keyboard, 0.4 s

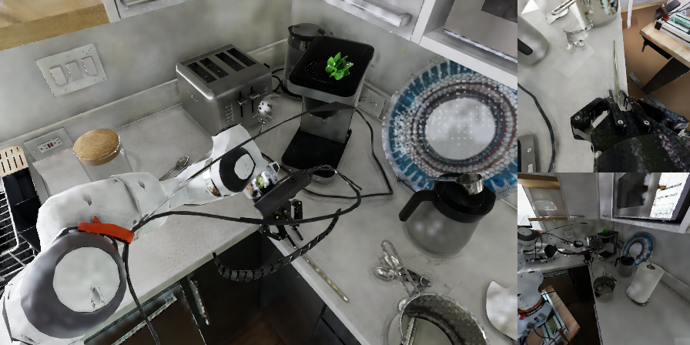R 97 774 450, 51 76 -40, -78 20 -60, 22. Camera 802, 0 75 66, 100 0 0

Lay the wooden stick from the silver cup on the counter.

> d1
